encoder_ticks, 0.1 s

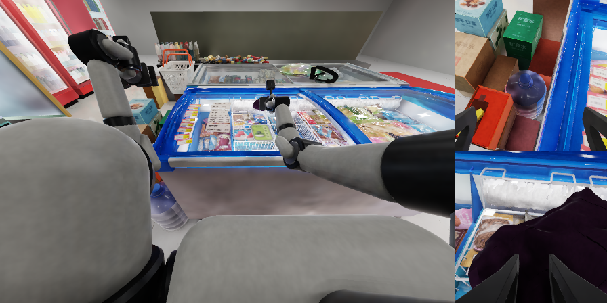R joints -37 -16 19 -62 -19 32 -15, 810 -157 30, 91 11 -40, 12 -99 1, 25. L joints -34 18 28 -110 37 89 19, 621 400 201, 81 25 -54, 29 -96 0, 89. Torso joints 453. Base. Camera 65 61 369, 70 0 -71, -1 -100 0
1622,1865,2262,1344,1829,2408,1877,25,1660,2258,2365,794,2472,3059,2265,89,453,0,0,2048

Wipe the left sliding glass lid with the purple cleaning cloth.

1623,1865,2262,1342,1829,2409,1876,26,1660,2258,2365,794,2472,3059,2265,89,453,10,0,2048
